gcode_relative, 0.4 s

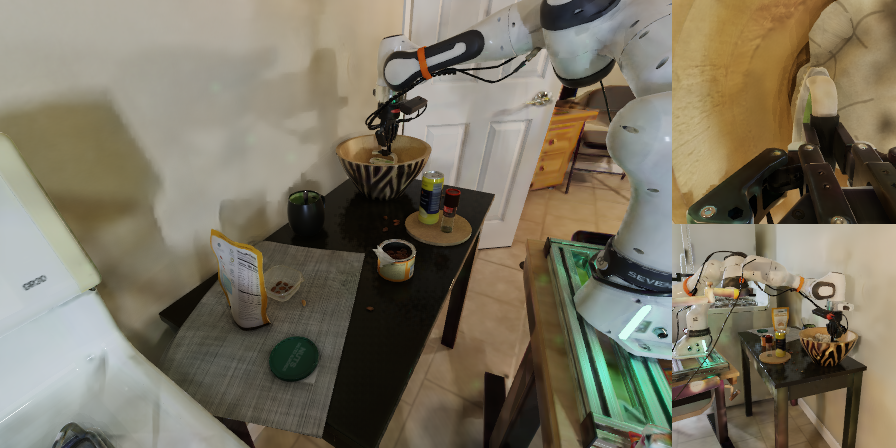R 584 -470 125, 1 0 -100, 17 99 0, 18. Camera 286 591 508, 37 -77 -52, -91 -41 -4

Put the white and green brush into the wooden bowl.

G91 G1 X-5.7 Y-0.5 Z-6.4 A-0.1 B0.2 C-7.2 S0.0
